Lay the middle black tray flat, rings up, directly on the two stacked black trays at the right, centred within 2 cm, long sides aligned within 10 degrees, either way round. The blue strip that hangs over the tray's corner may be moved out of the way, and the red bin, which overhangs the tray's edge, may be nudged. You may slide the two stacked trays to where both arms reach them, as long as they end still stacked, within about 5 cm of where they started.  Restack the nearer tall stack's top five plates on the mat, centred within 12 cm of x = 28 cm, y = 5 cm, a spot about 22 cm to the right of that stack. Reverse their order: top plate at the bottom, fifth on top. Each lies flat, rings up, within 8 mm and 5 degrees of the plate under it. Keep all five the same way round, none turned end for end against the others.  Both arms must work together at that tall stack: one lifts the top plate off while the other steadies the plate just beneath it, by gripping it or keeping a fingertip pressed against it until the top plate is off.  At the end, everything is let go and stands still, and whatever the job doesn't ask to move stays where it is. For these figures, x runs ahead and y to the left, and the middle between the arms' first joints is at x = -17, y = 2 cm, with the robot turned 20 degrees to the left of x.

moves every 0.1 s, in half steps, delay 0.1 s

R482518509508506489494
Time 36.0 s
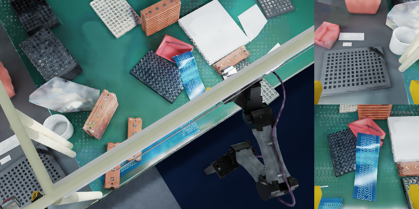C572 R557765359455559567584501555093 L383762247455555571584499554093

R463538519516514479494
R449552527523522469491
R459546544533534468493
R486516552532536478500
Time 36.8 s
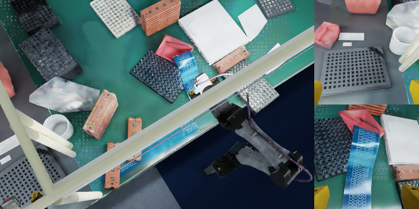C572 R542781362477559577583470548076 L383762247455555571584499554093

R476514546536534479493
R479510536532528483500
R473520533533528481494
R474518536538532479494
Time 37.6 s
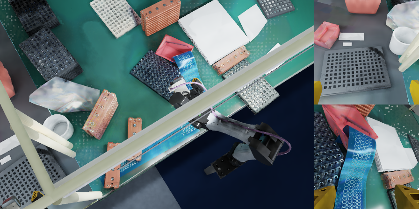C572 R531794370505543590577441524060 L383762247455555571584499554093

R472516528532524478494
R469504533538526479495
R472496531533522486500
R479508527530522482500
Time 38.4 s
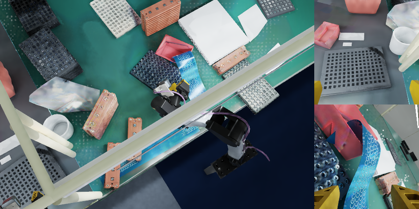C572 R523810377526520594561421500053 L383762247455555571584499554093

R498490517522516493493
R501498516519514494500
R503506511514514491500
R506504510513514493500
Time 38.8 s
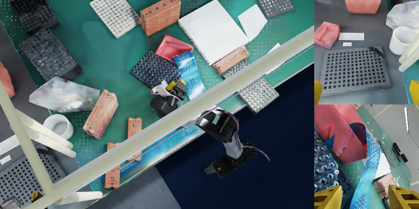C572 R521812380530511595557418492047 L383762247455555571584499554093

R509504509511514492500
R510506510510512494500
R512508511508512493500
R513504509507512495500
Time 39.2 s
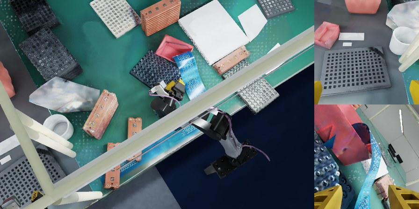C572 R521814380532507595555417488047 L383762247455555571584499554093

R514502507506512497500
R513500505504510497500
R512500504504510497500
R512502504502510496500
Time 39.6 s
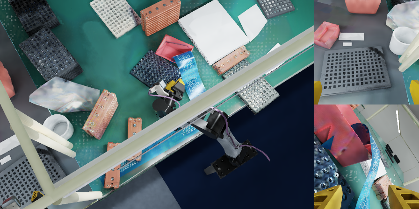C572 R521814381533505594554417486047 L383762247455555571584499554093

R512504504501508498500
R510504503501508498500
R505500503
hold
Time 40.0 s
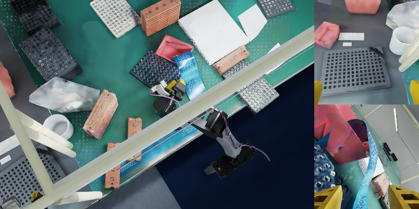C572 R522814381536504593552416483047 L383762247455555571584499554093

hold
hold
hold
hold
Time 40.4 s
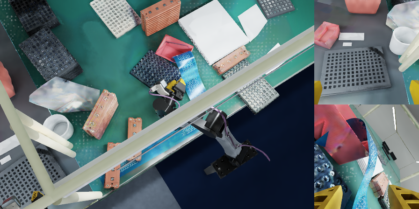C572 R522814381537503593552416482047 L383762247455555571584499554093

hold
R507500513501502503500
R516502525501508503500
R524504535503510504500
R527506539502512505500
R526508536500512504500
R523506537500510504500
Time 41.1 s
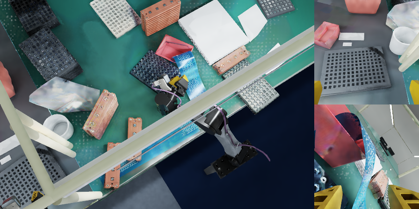C572 R527814388544503590553418477047 L383762247455555571584499554093

R515508524499506502486
R506512510498502499486
R498514499497498496492
R495510497
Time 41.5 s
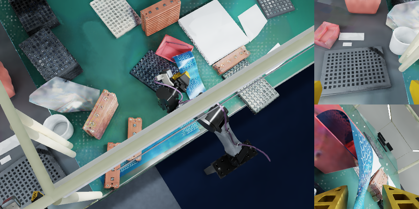C572 R530814391548503588553419474033 L383762247455555571584499554093

R495506497
R495502497
R495502497500498500467
R496502498500498500467
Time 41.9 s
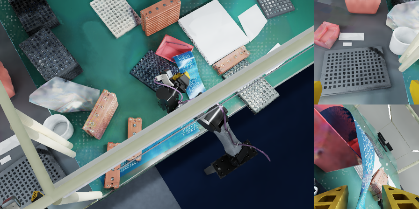C572 R530815391548503588553419474023 L383762247455555571584499554093

R498502499500498500487
R496522498489492487500
R498524499487492486500
R498522499489492487500
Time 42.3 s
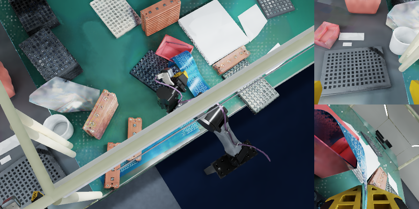C572 R530812391551502586556424468002 L383762247455555571584499554093

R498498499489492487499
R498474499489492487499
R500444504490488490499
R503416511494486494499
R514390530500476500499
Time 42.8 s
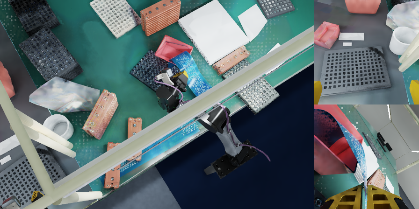C572 R529811391545504589550416478002 L383762247455555571584499554093

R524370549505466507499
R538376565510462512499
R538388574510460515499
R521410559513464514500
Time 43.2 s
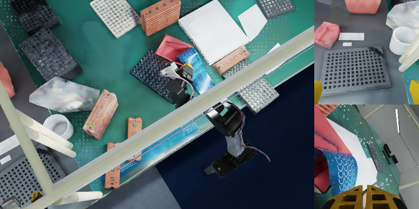C572 R534800398532508594552415489000 L383762247455555571584499554093

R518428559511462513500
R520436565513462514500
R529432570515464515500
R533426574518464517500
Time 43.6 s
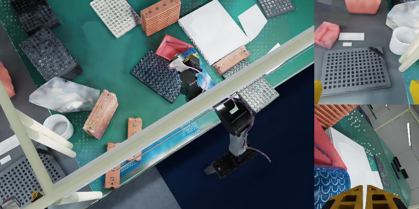C572 R539800409515512598553415502000 L383762247455555571584499554093

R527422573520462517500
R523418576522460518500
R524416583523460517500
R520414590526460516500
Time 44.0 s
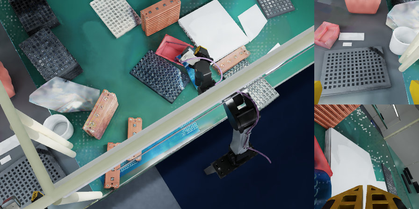C572 R547801419499516599554417514000 L383762247455555571584499554093

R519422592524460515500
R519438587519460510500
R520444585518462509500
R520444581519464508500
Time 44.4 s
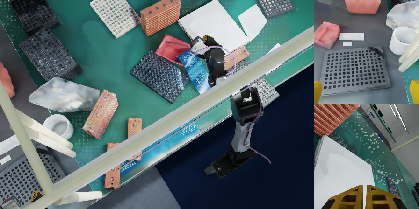C572 R554800433482516597555420523000 L383762247455555571584499554093

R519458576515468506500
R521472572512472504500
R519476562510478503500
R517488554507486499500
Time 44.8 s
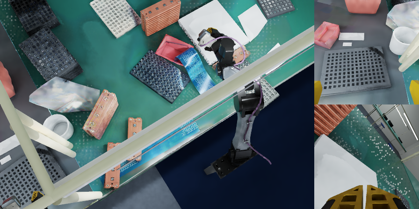C572 R558805444467519593553422534000 L383762247455555571584499554093

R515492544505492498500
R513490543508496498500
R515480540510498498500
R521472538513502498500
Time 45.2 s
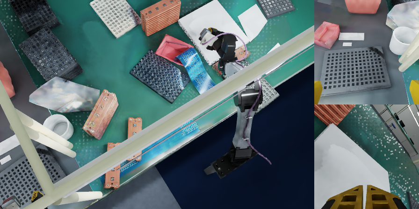C572 R559814448462527589549425544000 L383762247455555571584499554093

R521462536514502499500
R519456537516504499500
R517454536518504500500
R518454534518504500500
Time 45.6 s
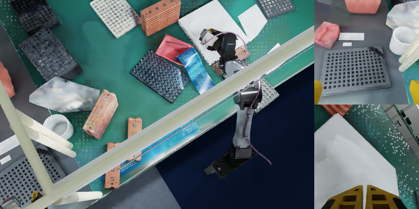C572 R560819449461531587548426548000 L383762247455555571584499554093

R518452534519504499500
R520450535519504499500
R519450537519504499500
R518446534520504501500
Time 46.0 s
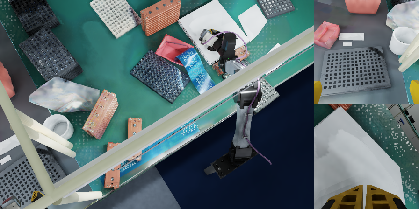C572 R561822450461534586546427550000 L383762247455555571584499554093

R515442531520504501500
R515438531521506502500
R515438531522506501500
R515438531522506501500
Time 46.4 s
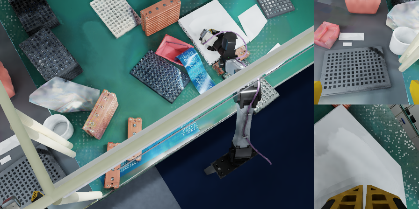C572 R561822450461534585546427550000 L383762247455555571584499554093

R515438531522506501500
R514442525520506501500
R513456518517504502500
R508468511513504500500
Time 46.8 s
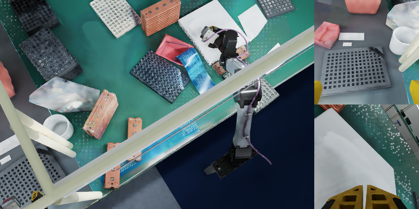C572 R562818453462530587547425547000 L383762247455555571584499554093

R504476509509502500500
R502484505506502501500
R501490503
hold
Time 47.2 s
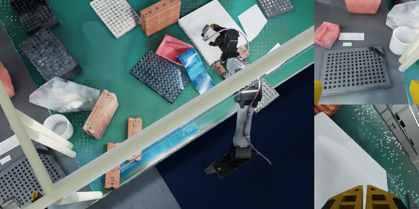C572 R563815454462526589547423543000 L383762247455555571584499554093

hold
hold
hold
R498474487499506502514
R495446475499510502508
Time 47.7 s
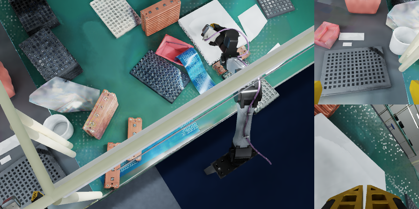C572 R563814454462525589547423542001 L383762247455555571584499554093

R489406453500516504510
R484366437501518507500
R465354416504524509510
R459370399503528511507
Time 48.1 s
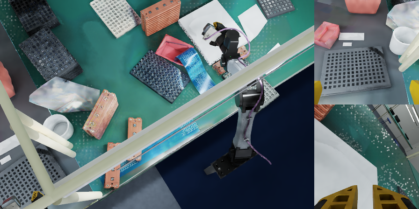C572 R563803449469524592551422537014 L383762247455555571584499554093

R460432393497532510508
R466478398493532510505
R475504405493534510500
R492506434494528508500
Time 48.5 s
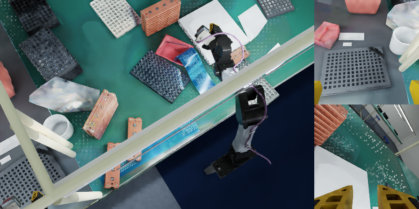C572 R554790434479520596558424529023 L383762247455555571584499554093

R492488434501528507500
R488472428506528510500
R482472409508530511500
R483470430509524509500
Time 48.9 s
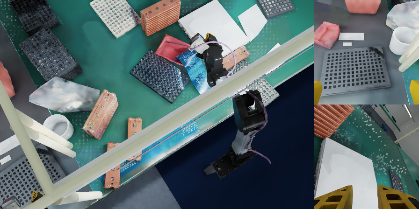C572 R551792424491524597562425524023 L383762247455555571584499554093

R486472432509526509507
R491476427508528511507
R489482410508532511500
R488478428506524510500
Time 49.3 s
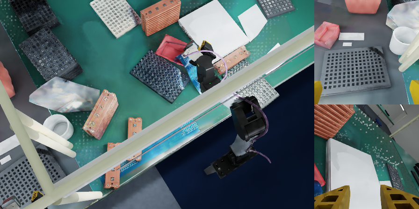C572 R544791413501521598566426515029 L383762247455555571584499554093

R493478428508526511500
R496482423506530510500
R492490408504534509500
R493492424503526506500
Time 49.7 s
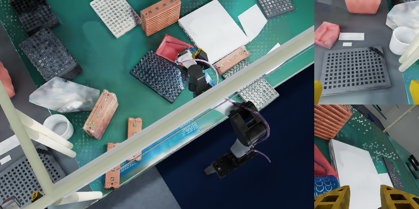C572 R538788403509517598571429505029 L383762247455555571584499554093

R502500424502528505507
R508510421498532504507
R500514407498534504500
R491528402498534504500
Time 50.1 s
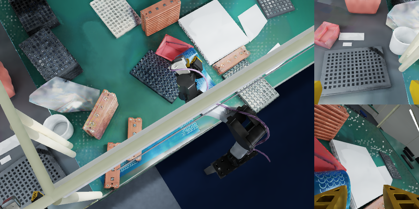C572 R534788394518516597573432497035 L383762247455555571584499554093

R499540411500538504500
R508542430501538503500
R514564456500534500500
R521586473498528495500
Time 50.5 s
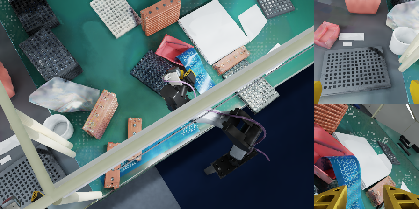C572 R529792383529517594577437487036 L383762247455555571584499554093

R525586482499522493500
R522578489499516493500
R515562492501512494500
R514554494501510494500
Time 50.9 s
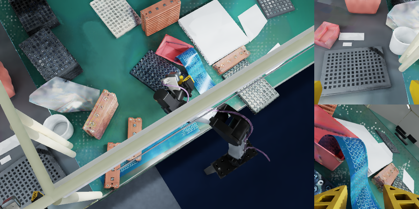C572 R531806382538518591576437481036 L383762247455555571584499554093

R513542493501508494500
R512532495503506495500
R512526495503506495500
R514526496501506494500
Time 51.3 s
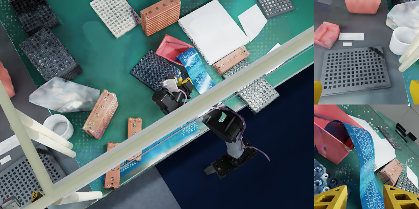C572 R530812382538518591576439480036 L383762247455555571584499554093

R516528495500506491500
R516526495500506491500
R516526495500506491500
R519526494498506490500
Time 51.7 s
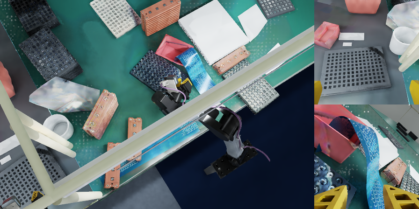C572 R529815382538518591577439480036 L383762247455555571584499554093

R519522494498506490500
R522516493498506490500
R522512493500506491500
R520510492500506491500
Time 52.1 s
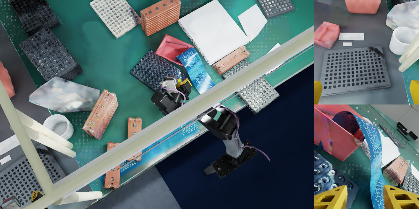C572 R529816383538518591577440479036 L383762247455555571584499554093

R520512492499506488500
R523512492498506487500
R521512491498504487500
R518508491497502489500
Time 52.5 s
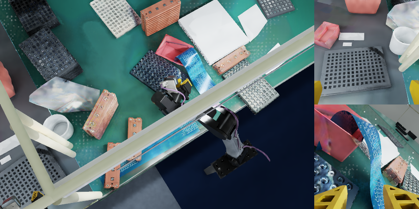C572 R530817383540517590576439478036 L383762247455555571584499554093

R513506493498502492500
R504502497
hold
hold
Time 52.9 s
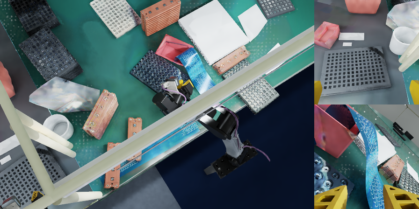C572 R532818382541516590574437477036 L383762247455555571584499554093

hold
R506502510
R513504523498502499500
R519504533
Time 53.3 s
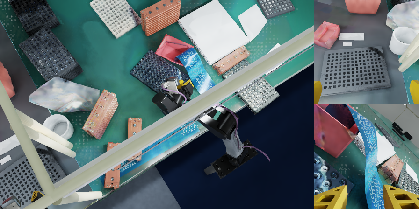C572 R533818382542516589573436477036 L383762247455555571584499554093

R517506536499502502500
R513504536500500504500
R506504535501498507500
R504504539500496509500
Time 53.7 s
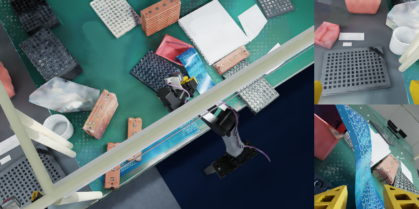C572 R538818387548514587569433473036 L383762247455555571584499554093

R502504539500496509500
R493504530502494510490
R484500521502492510490
R475496516502490513494
